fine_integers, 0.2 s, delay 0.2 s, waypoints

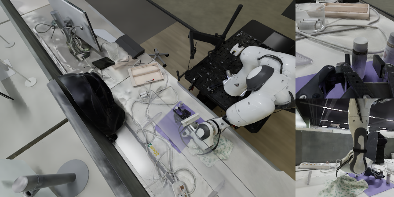R 459 -186 42, -22 -94 -27, -97 24 -3, 44. Camera 894 -30 1032, -30 -34 -89, -75 66 0
45867,-18562,4182,11870,-15507,9427,4424

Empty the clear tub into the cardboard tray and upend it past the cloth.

46318,-18524,3849,11867,-15653,9434,4428
